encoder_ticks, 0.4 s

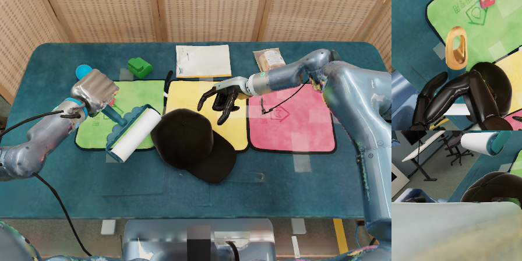R joints 85 -85 -23 -39 -129 50 141, 435 -33 167, -67 69 -27, 72 52 -47, 96, tips -18 78 133, -24 158 136, -35 86 99, -47 84 79, -64 80 72. L joints -57 -50 0 -123 36 58 63, 430 258 217, 4 0 -100, 83 -56 3, 25, tips 26 95 109, 50 122 128, 46 83 83, 57 81 65, 70 83 52. Camera -5 4 844, 50 1 -87, 1 -100 0
3014,1083,1785,1600,583,2615,3651,96,-18,78,133,-24,158,136,-35,86,99,-47,84,79,-64,80,72,1399,1481,2047,649,2459,2709,2760,25,26,95,109,50,122,128,46,83,83,57,81,65,70,83,52

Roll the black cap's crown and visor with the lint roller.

3014,1082,1783,1601,582,2616,3652,95,-18,78,133,-24,158,136,-35,86,99,-47,84,79,-64,80,72,1310,1428,2036,646,2394,2751,2851,19,27,95,109,50,123,128,46,83,83,57,81,65,70,83,52
